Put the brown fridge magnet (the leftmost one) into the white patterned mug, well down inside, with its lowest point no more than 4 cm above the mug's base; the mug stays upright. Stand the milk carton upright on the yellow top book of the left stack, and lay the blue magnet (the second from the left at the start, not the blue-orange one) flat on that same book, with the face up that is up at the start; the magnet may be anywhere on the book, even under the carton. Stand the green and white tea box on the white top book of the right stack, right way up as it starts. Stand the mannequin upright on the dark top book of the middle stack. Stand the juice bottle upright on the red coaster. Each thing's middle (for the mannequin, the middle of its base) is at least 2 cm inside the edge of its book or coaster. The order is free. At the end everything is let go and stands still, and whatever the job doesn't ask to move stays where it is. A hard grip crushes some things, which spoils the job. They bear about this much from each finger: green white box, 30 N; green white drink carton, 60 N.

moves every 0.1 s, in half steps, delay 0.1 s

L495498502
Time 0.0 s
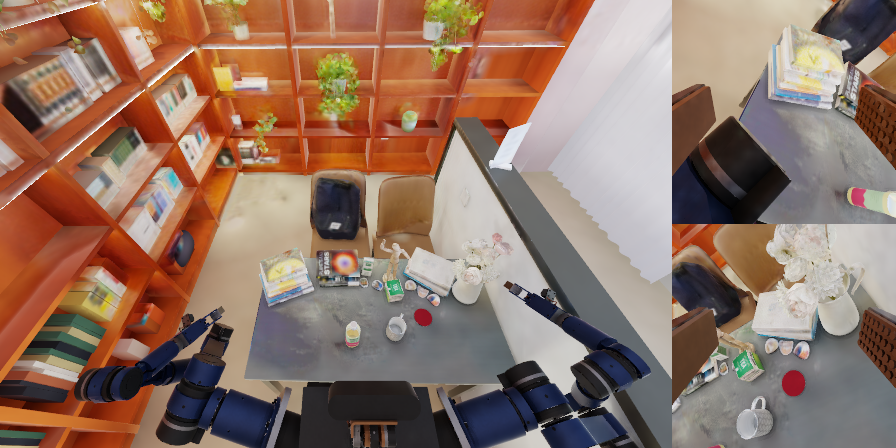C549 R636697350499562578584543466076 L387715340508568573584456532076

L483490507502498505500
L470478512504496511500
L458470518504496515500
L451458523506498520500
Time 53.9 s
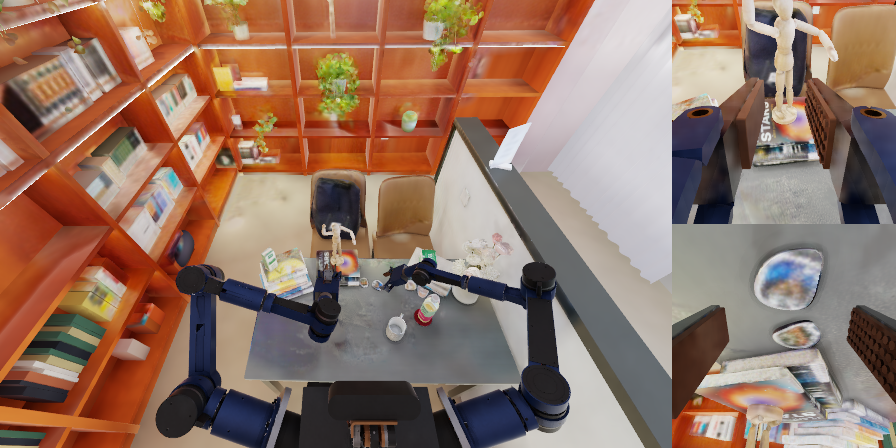C549 R547801414456586525459506409067 L486718387507545589600500492025

R495530511494516508500
R496512503498506504500
hold
hold
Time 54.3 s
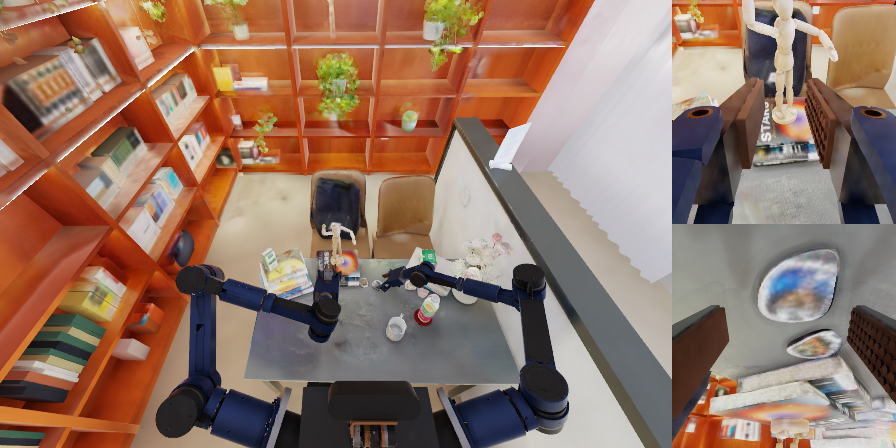C549 R546806416454585527449500414067 L486718387507545589600500492025

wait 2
R496504500
R492506503
R490508502
R490508502
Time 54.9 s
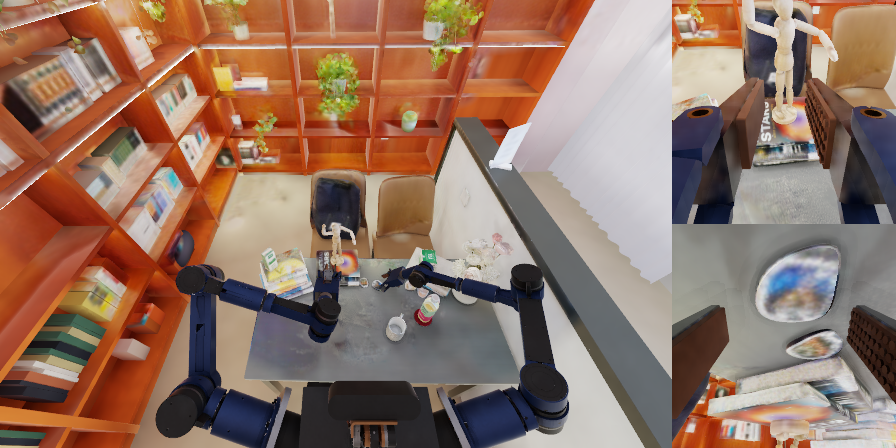C549 R545807416454585527449500414067 L486718387507545589600500492025

R491508500
R491506500
R493504501
R493504501
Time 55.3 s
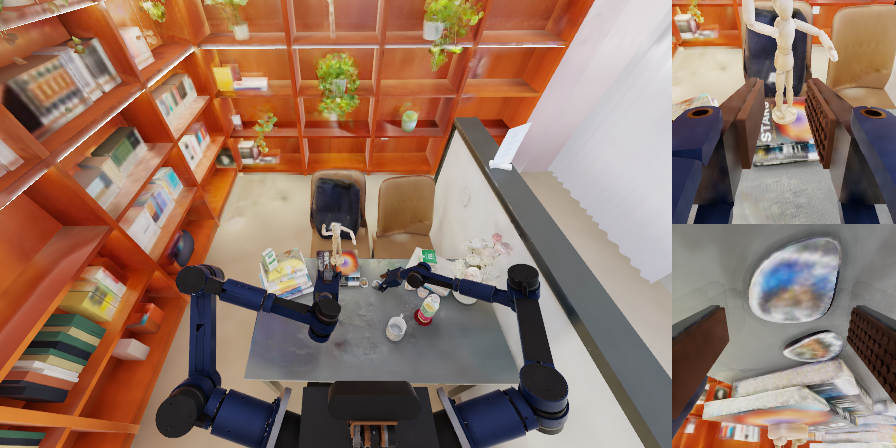C549 R543808417454585527449500414067 L486718387507545589600500492025

R496506500
R498506499
R497506501
R497504501
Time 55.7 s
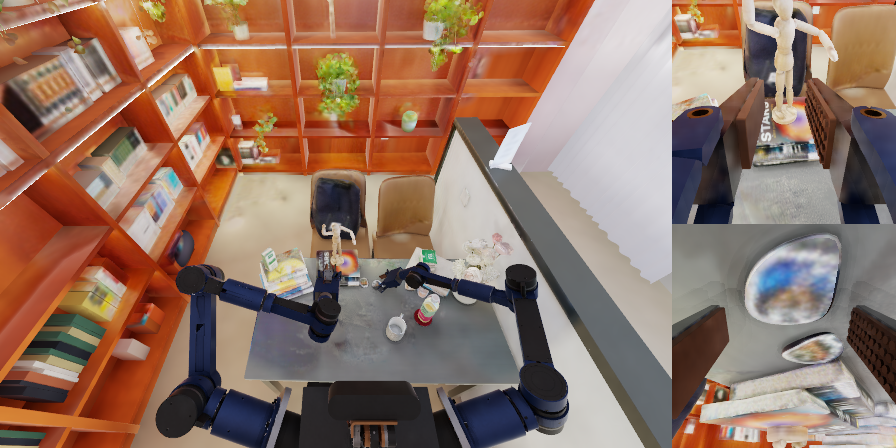C549 R543810417454585527449500414067 L486718387507545589600500492025

R498504499
R500504500
R499504502
R497506501
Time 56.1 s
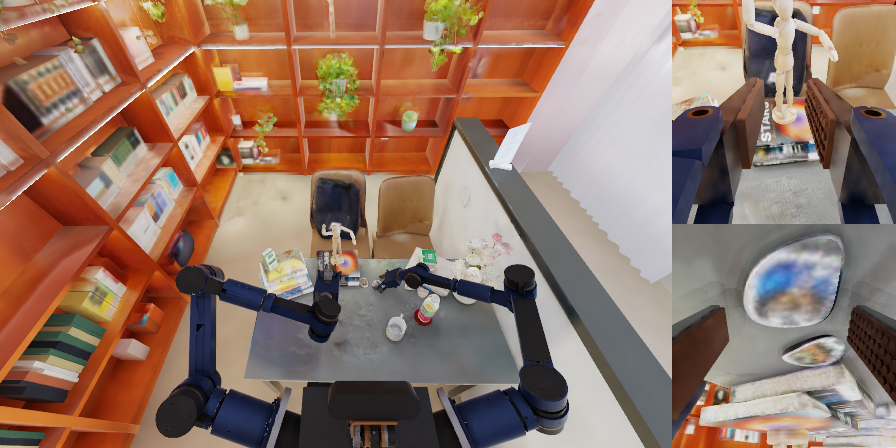C549 R542810417455585527449500414067 L486718387507545589600500492025

R498504499
R498504499
R500504500
R500504500
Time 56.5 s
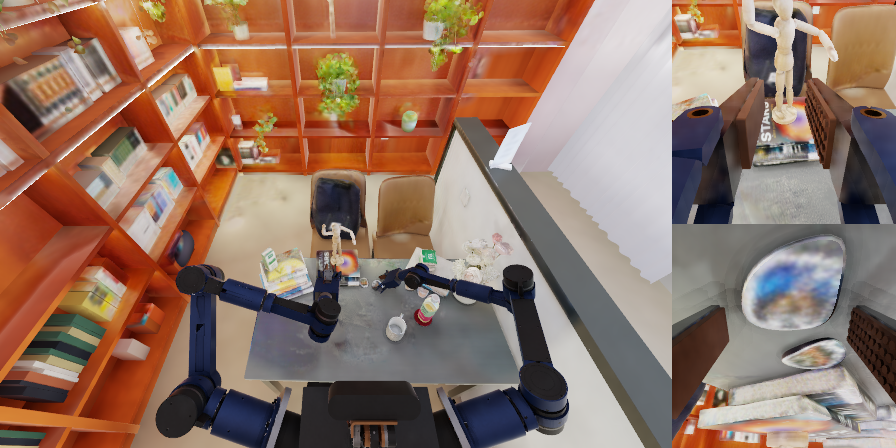C549 R542811417454585527449500414067 L486718387507545589600500492025

R500504500
hold
R500502500500500500495
R500502500500500500495
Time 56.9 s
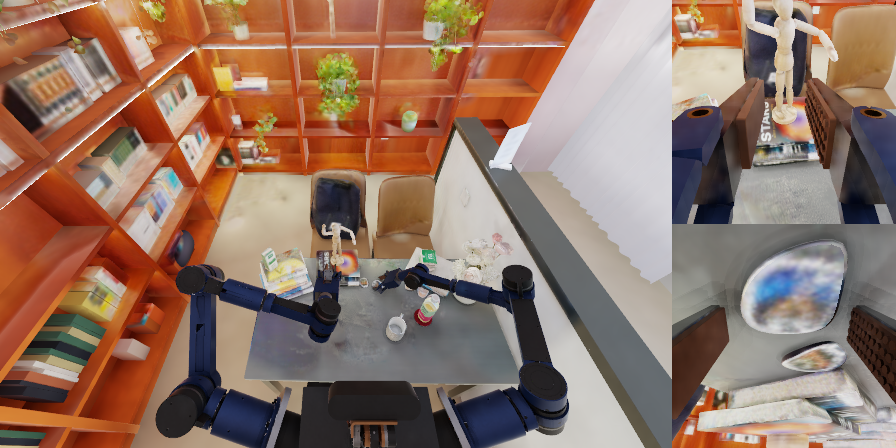C549 R542812417455585527449500414066 L486718387507545589600500492025

R500500500500500500491
R500500500500500500491
R498500499500500500491
R500500500500500500491
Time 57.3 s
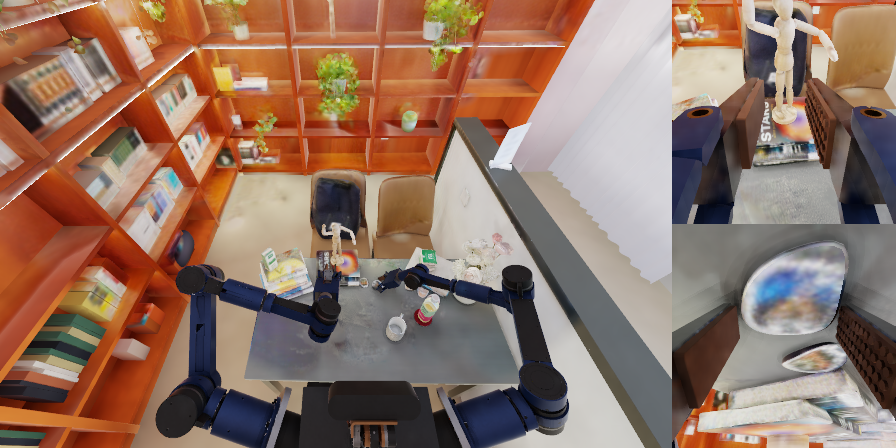C549 R542812417455585527449500414055 L486718387507545589600500492025

R500500500500500500491
R500500500500500500495
R500500500500500500495
R500500500500500500495
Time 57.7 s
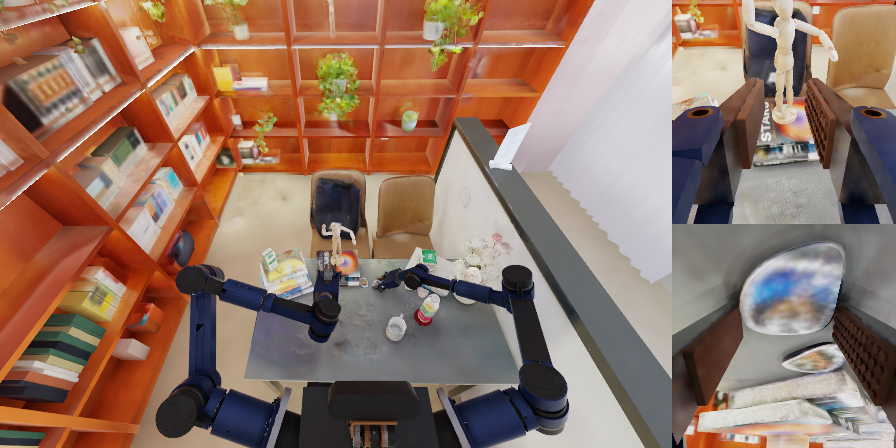C549 R542812417455585527449500414053 L486718387507545589600500492025

R500500500500500500506
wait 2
R500488500500500500508
R502478501
R509470495
R520466490
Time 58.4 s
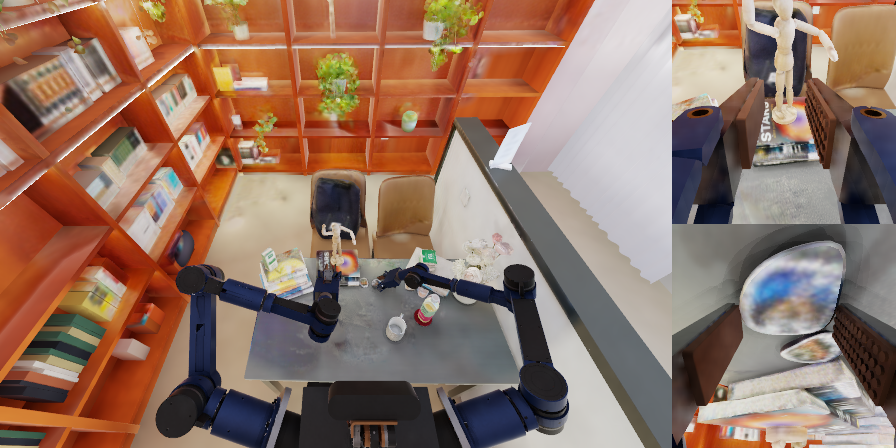C549 R542808416454585527449500414053 L486718387507545589600500492025

R516480494
R506494501
hold
hold
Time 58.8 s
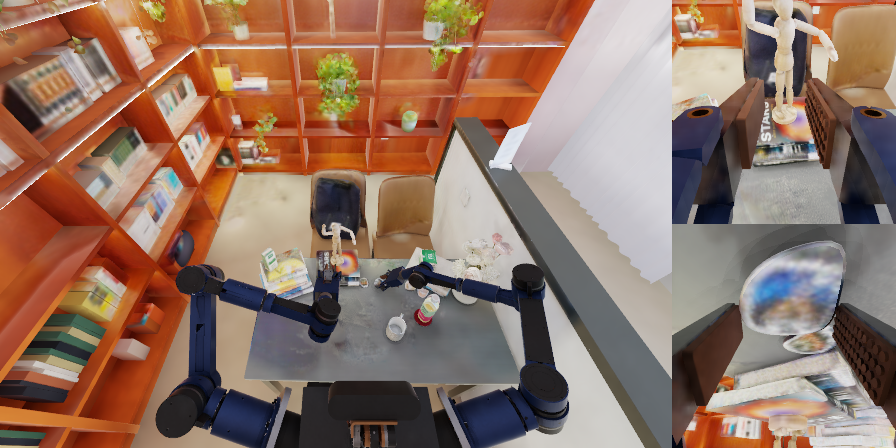C549 R544806416454585527449500414053 L486718387507545589600500492025

R496500498
R493502492498500499500
R486506482495502497500
R480506477495504496500
R472506471495506496500
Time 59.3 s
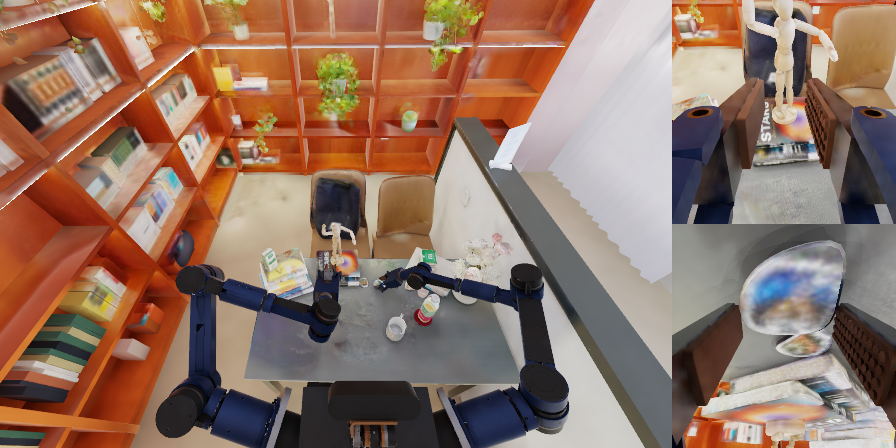C549 R542806414456586526447499415053 L486718387507545589600500492025

R468508465494508495500
R466506464495508493500
R463504462495508493500
R460502463496510494500
